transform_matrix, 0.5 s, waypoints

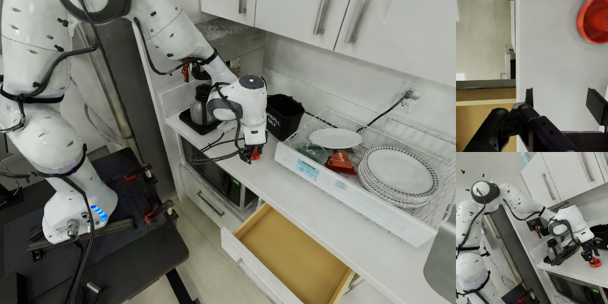R 558 -167 118, 15 3 -99, 98 16 16, 59. Camera 115 -597 754, 42 57 -71, 81 -59 0
matrix: -0.159 0.975 0.155 0.558 0.987 0.157 0.026 -0.167 0.001 0.157 -0.988 0.118; gripper: 0.059

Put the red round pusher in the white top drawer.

matrix: -0.143 0.990 -0.002 0.642 0.990 0.143 -0.002 -0.075 -0.001 -0.002 -1.000 0.103
